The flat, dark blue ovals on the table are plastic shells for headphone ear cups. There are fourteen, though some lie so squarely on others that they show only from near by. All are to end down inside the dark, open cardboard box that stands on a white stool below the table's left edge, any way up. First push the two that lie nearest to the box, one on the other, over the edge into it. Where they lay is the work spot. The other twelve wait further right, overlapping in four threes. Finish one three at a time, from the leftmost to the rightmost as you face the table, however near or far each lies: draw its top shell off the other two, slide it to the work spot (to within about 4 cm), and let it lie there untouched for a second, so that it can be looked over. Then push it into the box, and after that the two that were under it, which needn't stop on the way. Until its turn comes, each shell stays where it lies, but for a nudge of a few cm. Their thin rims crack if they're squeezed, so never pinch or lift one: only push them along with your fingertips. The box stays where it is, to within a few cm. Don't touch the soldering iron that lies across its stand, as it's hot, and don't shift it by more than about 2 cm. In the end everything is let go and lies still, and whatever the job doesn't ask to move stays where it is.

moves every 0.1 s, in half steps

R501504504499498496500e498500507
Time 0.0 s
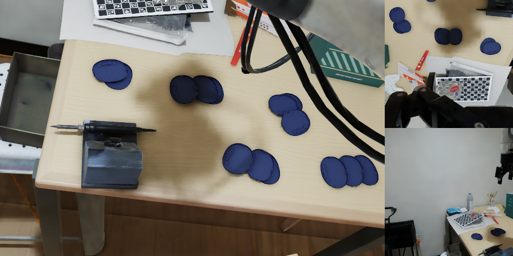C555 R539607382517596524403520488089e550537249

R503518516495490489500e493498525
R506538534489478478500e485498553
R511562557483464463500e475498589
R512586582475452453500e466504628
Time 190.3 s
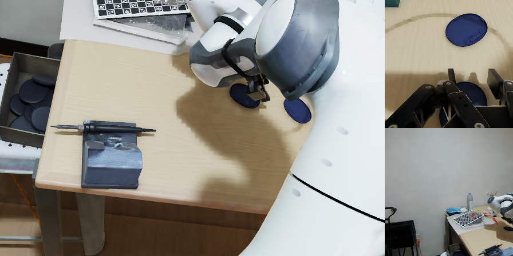C555 R606708415568574497496499400045e568582327

R543520516
R530522516
R519524515
R511524515
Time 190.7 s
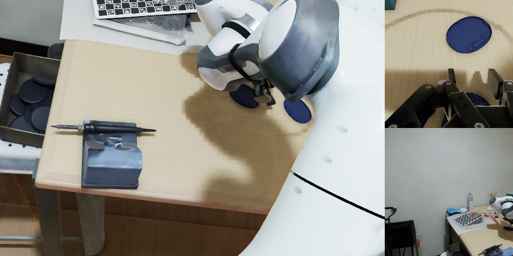C555 R610711416567574496495499400045e570585328

R508522514
R504520513
R502518514
R500516513
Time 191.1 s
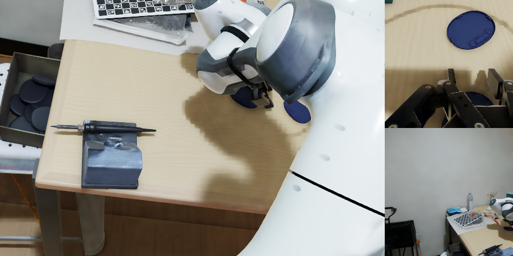C555 R610714416567574496495499400045e570587329

R500510513
R500506513
R500500513
R502498512
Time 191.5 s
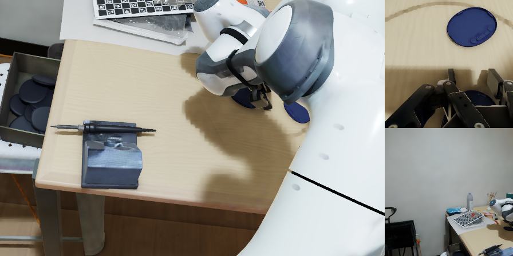C555 R610716416567574496495498400045e571588329

R502498512
R502498512
R501498510
R502498506
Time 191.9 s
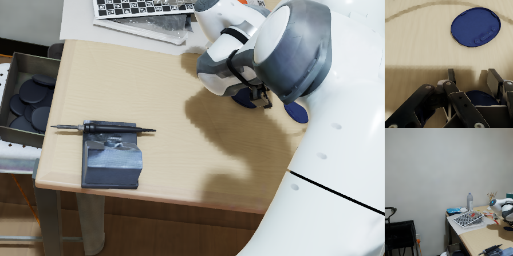C555 R610716417566575497496500400045e570588329

hold
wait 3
R496506499
R493516498
R480520498
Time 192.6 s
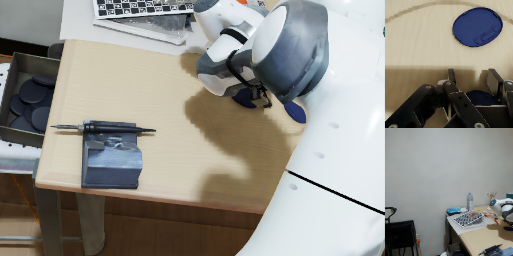C555 R610716418567574498497500400045e569588330

R468522497
R456518499500500500500
R444520496500498500500
R433522491500496500500
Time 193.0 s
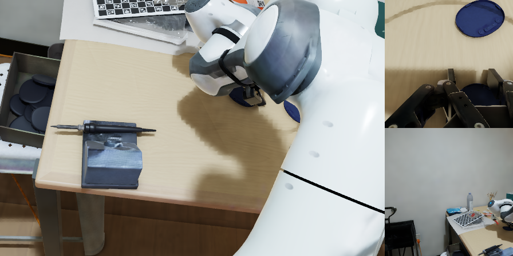C555 R606716419567574499499500400045e567589330

R425518487501494502500
R411516481499492502500
R398510475499490502500
R387512474499488504500
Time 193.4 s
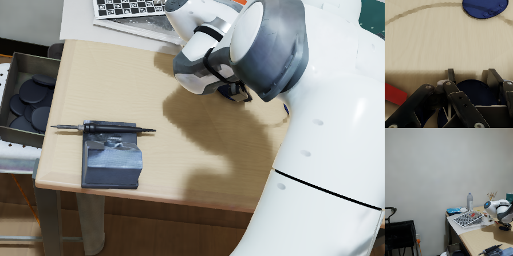C555 R595716420568573503504500400045e563588331

R381510472499488504500
R410512471499490504500
R413516470499490504500
R413518468499490504500
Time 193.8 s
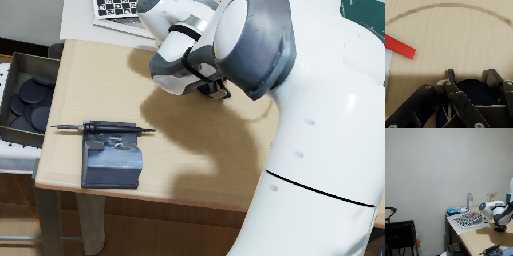C555 R582716421568573508511500401045e558586331

R430522469499492504500
R415518467499492504500e480488498
R393518464499490504500
R405516464499492504500
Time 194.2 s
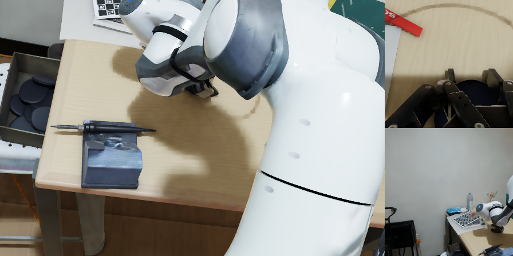C555 R573716420567573511516501401045e555586331

R404512460499494504500
R407510457497496505500
R429508459
R422504457497498505500
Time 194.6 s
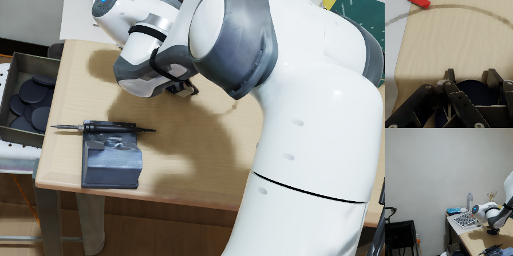C555 R561716419566573515520501402045e551585331

R415502455
R428504457
R421500455
R416494452496502501500
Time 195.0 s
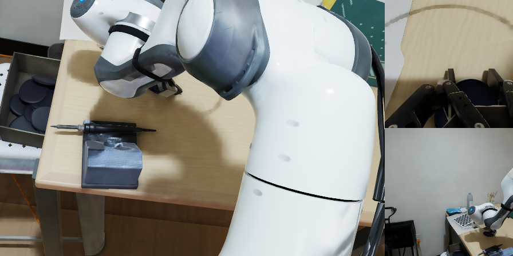C555 R550716417565574516522502403045e547584331

R432496456
R426490458
R423496459498506499500
R443496463498508499500
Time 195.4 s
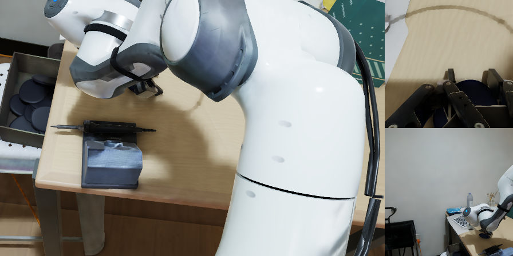C555 R540716415564575517523502403045e543584330

R436500467498508499500
R429504472498508499500
R441508478498508499500
R432512481497508497500
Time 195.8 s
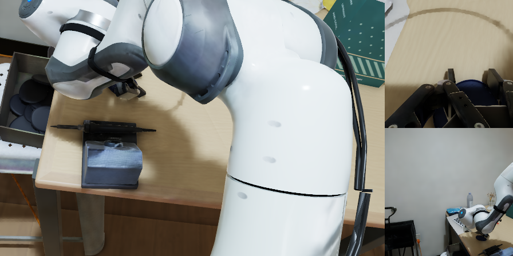C555 R530716412564575517523502403045e539585330

R421516480496510499500
R434516482496510499500
R422522478496510501500
R417522473496510501500
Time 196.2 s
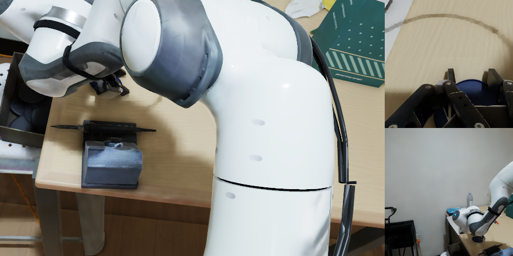C555 R520716411566574516522502402045e533588330

R431518473494510502500
R420520470494512502500
R413522468495512504500
R431520473495512504500
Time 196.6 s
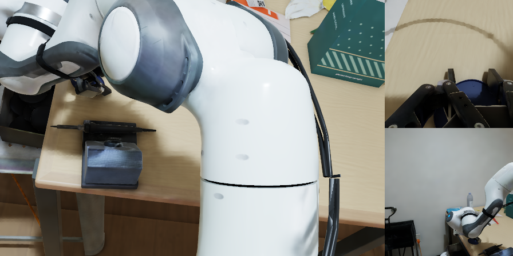C555 R510716409566573515520502402045e528591330

R429524472495510504500
R431528471495510504500
R431526471495512504500
R426526470494512506500
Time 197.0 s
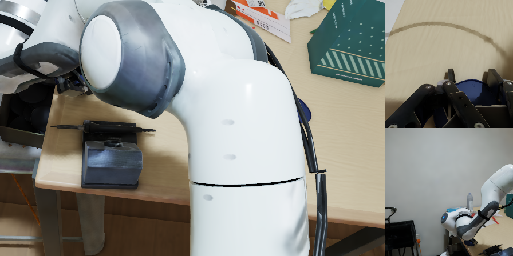C555 R502716408566573515519502402045e523594330

R427524468494512506500e471544502
R419522466494512506500
R436524469494510506500
R453526475495510504500
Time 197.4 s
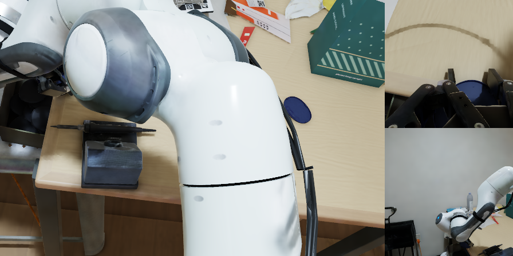C555 R493716406565574514518503402045e520597329

R466526477495510504500
R470524478493510504500
R470524478493508504500
R470524476494508506500
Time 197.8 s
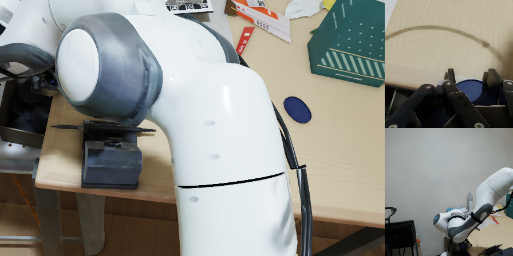C555 R490716406565574513517503401045e518599329

R470526476493508504500
R468528476493508504500
R472524475493508504500
R478524475493508504500
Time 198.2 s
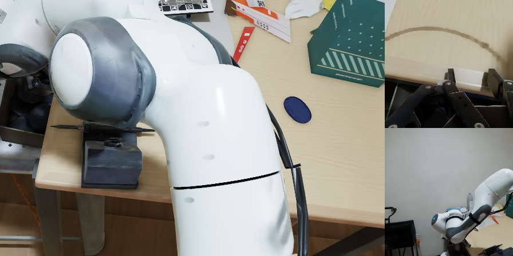C555 R487716406565575513517503401045e517600329

R484526476493506504500
R489524476493506504500
R491522478493506504500
R500500500500500500500
